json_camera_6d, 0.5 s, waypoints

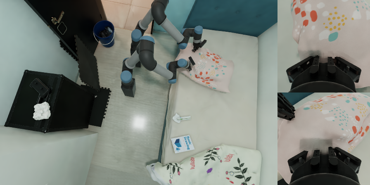R 559 -288 1398, 57 -5 82, 40 89 -22, 8. L 646 -463 1439, 28 47 84, -68 71 -17, 17. Camera 1881, 0 -23 -97
{"right": {"position": [0.559, -0.288, 1.398], "rotation": [0.719, -0.453, -0.528, 0.398, 0.890, -0.223], "gripper": 0.008}, "left": {"position": [0.646, -0.463, 1.439], "rotation": [0.675, 0.527, -0.517, -0.683, 0.711, -0.168], "gripper": 0.017}}

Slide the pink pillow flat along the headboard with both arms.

{"right": {"position": [0.588, -0.316, 1.408], "rotation": [0.714, -0.468, -0.520, 0.422, 0.881, -0.215], "gripper": 0.000}, "left": {"position": [0.672, -0.496, 1.447], "rotation": [0.693, 0.508, -0.511, -0.663, 0.727, -0.177], "gripper": 0.000}}
